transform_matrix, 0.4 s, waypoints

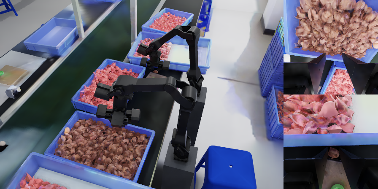R 281 -368 16, 0 -40 -92, -100 -3 1, 28. L 305 243 147, 16 0 -99, 96 24 15, 43. Camera -9 869 968, 22 -70 -68, -96 -29 -1
right matrix: 0.028 -1.000 0.000 0.281 -0.917 -0.026 -0.398 -0.368 0.397 0.012 -0.918 0.016; gripper: 0.028
left matrix: -0.236 0.959 0.159 0.305 0.971 0.239 0.000 0.243 -0.038 0.155 -0.987 0.147; gripper: 0.043

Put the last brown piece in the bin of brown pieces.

right matrix: -0.133 -0.989 -0.066 0.221 -0.909 0.149 -0.390 -0.359 0.396 0.008 -0.918 0.015
left matrix: -0.235 0.959 0.160 0.305 0.971 0.238 -0.001 0.243 -0.039 0.155 -0.987 0.147
